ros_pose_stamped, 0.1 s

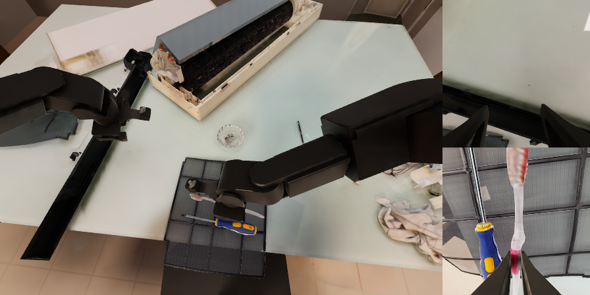R 340 2 62, -3 2 -100, 97 -23 -3, 11. L 544 305 116, 22 1 -98, -97 -5 -22, 60. Base. Camera 216 27 582, 50 0 -87, 0 -100 0
right_pose: {position: {x: 0.3404, y: 0.0024, z: 0.0622}, orientation: {x: -0.785, y: -0.619, z: 0.006, w: 0.016}}
right_gripper: {position: 0.0108}
left_pose: {position: {x: 0.5437, y: 0.3053, z: 0.1163}, orientation: {x: -0.721, y: 0.683, z: -0.077, w: 0.080}}
left_gripper: {position: 0.0596}
base: {forward: 0.0000, left: 0.0000, turn_left: 0.000}

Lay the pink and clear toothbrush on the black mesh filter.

right_pose: {position: {x: 0.3423, y: 0.0125, z: 0.0573}, orientation: {x: -0.776, y: -0.631, z: 0.002, w: 0.017}}
right_gripper: {position: 0.0000}
left_pose: {position: {x: 0.5438, y: 0.3051, z: 0.1164}, orientation: {x: -0.722, y: 0.683, z: -0.078, w: 0.080}}
left_gripper: {position: 0.0601}
